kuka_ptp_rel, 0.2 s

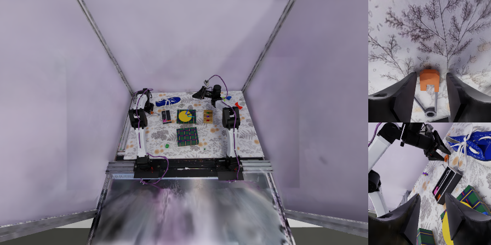R joints 8 140 105 35 -66 57, 545 -58 185, 28 96 1, 53 -15 -83, 34. L joints 4 147 133 -70 -13 -66, 505 351 16, 9 24 -97, 95 -33 1, 37. Camera -169 10 958, 50 2 -86, 0 -100 -2

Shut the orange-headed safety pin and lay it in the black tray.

R: GRIP(33.7)
L: PTP_REL {A1 0.00, A2 -0.04, A3 -0.07, A4 0.05, A5 0.00, A6 -0.01}
L: GRIP(32.9)
